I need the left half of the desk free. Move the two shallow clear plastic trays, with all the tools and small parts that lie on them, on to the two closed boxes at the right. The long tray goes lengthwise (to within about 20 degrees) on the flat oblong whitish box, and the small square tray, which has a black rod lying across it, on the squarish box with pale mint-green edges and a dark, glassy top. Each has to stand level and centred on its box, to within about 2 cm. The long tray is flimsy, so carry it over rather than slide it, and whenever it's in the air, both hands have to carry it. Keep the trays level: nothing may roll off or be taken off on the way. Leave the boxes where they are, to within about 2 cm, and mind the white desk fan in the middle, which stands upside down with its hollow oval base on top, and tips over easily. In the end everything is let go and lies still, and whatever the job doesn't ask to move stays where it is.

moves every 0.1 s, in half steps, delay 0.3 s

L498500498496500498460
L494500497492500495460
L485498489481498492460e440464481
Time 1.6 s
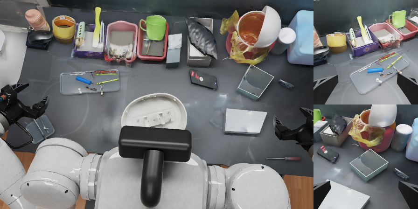C575 R609736307478559578596498528089e595667190 L400734325535558574590503456090e426718220

L479498484475498488461e422448477
L468500475465498485473
L461496469458494477489
L453490472458490474500
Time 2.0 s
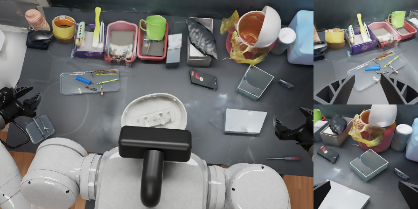C575 R609736307478559578596498528089e595667190 L398733324538563568590492457029e418713220

L454492474456486474500e406408506
L462496479464486479500e428416502
L470502480471488486500
L479506484479488488500
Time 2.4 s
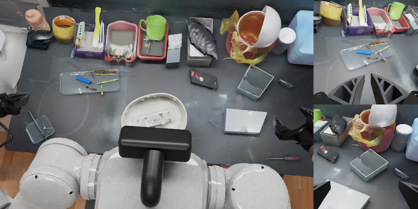C575 R609736307478559578596498528089e595667190 L391732319548572550588462471018e402700220

L483508483481490492500
L485512483481488492500
L485512483479486492500
L482520479477484492500
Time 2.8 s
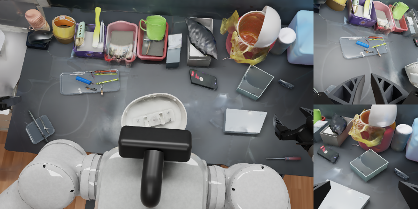C575 R609736307478559578596498528089e595667190 L387732316551574544585450484018e391683219

L482524477477480494500
L482536473478474496500
L481544469476472498500
L481560462476470500500
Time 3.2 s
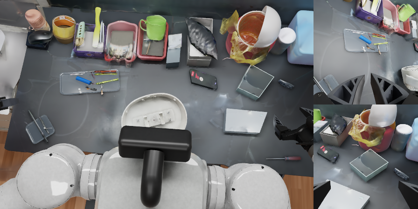C575 R609736307478559578596498528089e595667190 L384734314551576541582443502018e387669219

L478572456476470504500
L475590446479472508500
L473600442483474511500
L475602444487478511500e522542476
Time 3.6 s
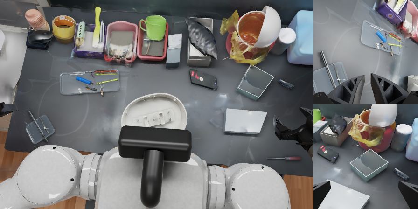C575 R609736307478559578596498528089e595667190 L379745308541582539579447529018e387664217

L477598448489482509500e517544485
L479588462493486509500
L483578469495492506500
L490564481
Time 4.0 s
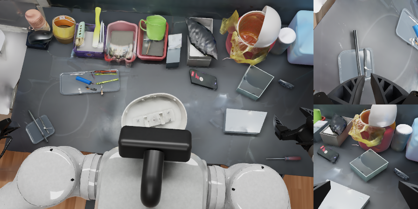C575 R609736307478559578596498528089e595667190 L373766296528589535578457546018e389668214

L495554488
L500534498
L500522502
L501508506
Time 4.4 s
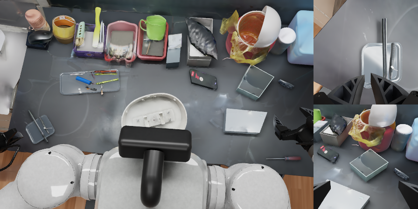C575 R609736307478559578596498528089e595667190 L371779292524591534577461550018e390673215

L500502502
L498500502
hold
L500508504
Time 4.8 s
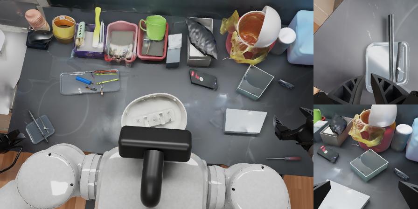C575 R609736307478559578596498528089e595667190 L371782292525591534577461550018e389675216

L501514508500498500500
L501524512
L502528518
L503528516
L505524514
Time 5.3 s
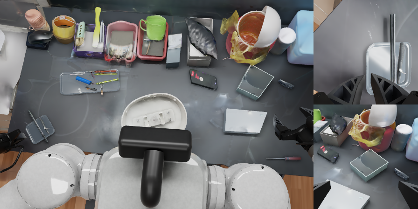C575 R609736307478559578596498528089e595667190 L371785293524591534577461551018e389676217

L505518510
L503514508e489496517
L501510506e487490515
L500508498
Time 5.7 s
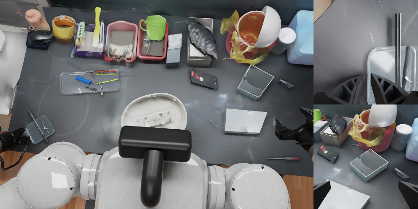C575 R609736307478559578596498528089e595667190 L372790295524591534577461551018e388678220

L500506496498500500481
L499508494498498500482
L500504498498498500494
hold
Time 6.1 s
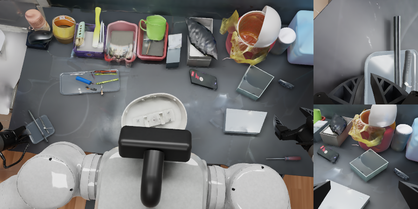C575 R609736307478559578596498528089e595667190 L373791296524591534577460551007e386678222

hold
hold
hold
hold
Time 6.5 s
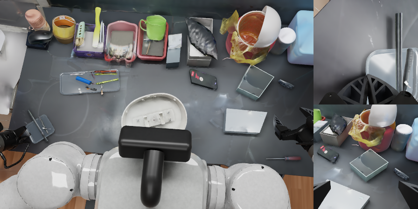C575 R609736307478559578596498528089e595667190 L373791297524591534576460551004e387678222

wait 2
L500496498
L500492498
L500480498
L500470498
L498472498
L498482496
L500492496
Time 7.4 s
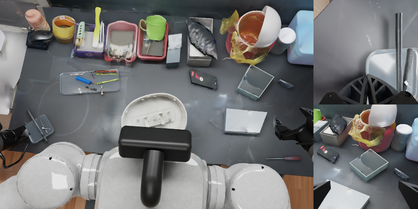C575 R609736307478559578596498528089e595667190 L373787297524591534576461551004e387677221

hold
hold
hold
hold
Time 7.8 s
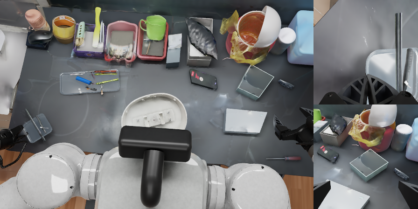C575 R609736307478559578596498528089e595667190 L372785296524591534576461551004e387675220

L504498506
L511498511500502500497
L526494524502506500497
L537492535502508500497
L556486547500512500497
L569482554500514500497
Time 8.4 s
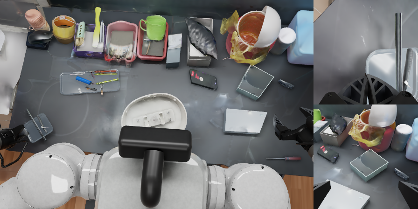C575 R609736307478559578596498528089e595667190 L374785298524591533577461551004e387676220

L590476565502516498497
L600474568502516498497
L608472569502518500497e474490550
L608474569502520500497e469482565
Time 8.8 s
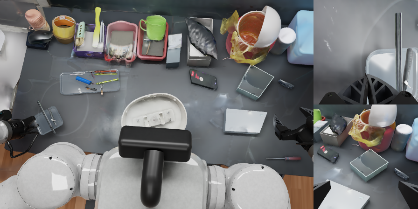C575 R609736307478559578596498528089e595667190 L387782307526592530581462545004e385676224

L613480559500522500497
L611482559502520500497
L613482559502518500497
L611484557502518500497
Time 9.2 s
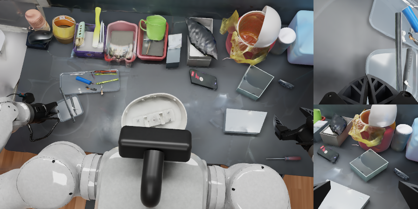C575 R609736307478559578596498528089e595667190 L409778319530591527585462535004e381675235

L596488546502518500497
L553488534502512502497
L558486545504510502497e518578504
L593490554504512500497
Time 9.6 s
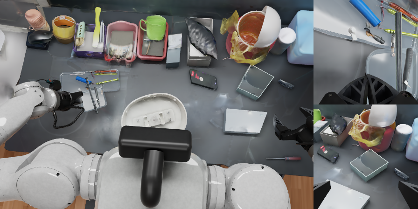C575 R609736307478559578596498528089e595667190 L431776328534591523588461525004e378675251

L626492564508514495497
L626494566508512495497
L619504554504512496497
L606512545504512496497
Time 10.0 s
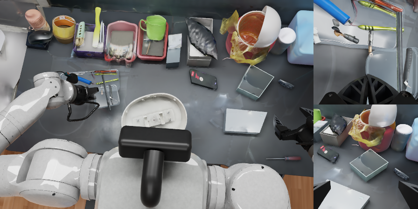C575 R609736307478559578596498528089e595667190 L445776334534592520591463518004e384689258

L594518538504510498497
R494502503496500500460 L570528526502506498497
R487506507492498501460 L558532519502506498497
R465510519486496503460 L533532511
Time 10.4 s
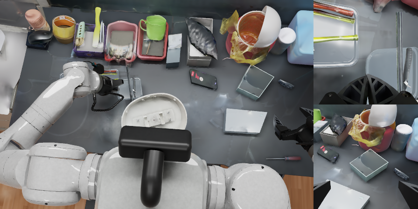C575 R609736307478559578596498528089e596667190 L466780342536591518592462510004e396706266

R452516526480494506460 L521528508e512504519
R429520536476492506470 L506522505e499496516
R418524545474492504486 L496516504
R414522546482492504500 L496510504
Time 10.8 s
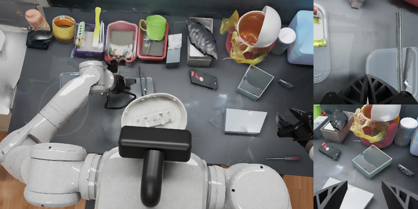C575 R604739310476566571596504529030e600667195 L474786344538591518591460507004e402712270

R423520541490492503500 L496510502
R438518529494494503500 L498508502
R452514524 L500508502
R467508515 L500506502
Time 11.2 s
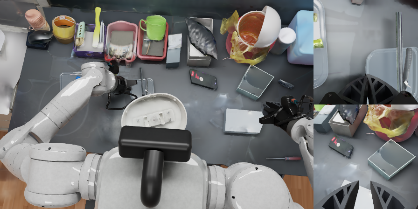C575 R590744318472575560595510530017e608669204 L474789344538591518592461507004e402712271

R477504508498498502500 Le493492511
R488502505 Le493490511
R494500503 L496500502
L498498504
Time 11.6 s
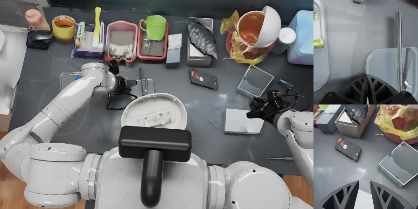C575 R583746321471575559594512532017e612670210 L474790344538591518592460507004e402712271

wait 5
L500504500
L500506500
L500506500
L502504500
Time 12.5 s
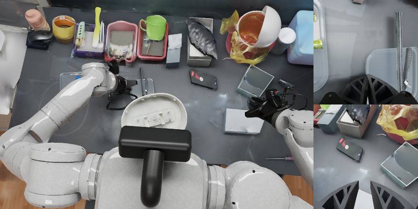C575 R582746321471575559594512532017e612670211 L474790345538591518592461507004e402711272

R496502502498500500500 L502502500500500500515
R490506505494500501500 L500502500500500500515
R475510512488498499500 L500500500500500500511
R463516517484496499500 L496498498
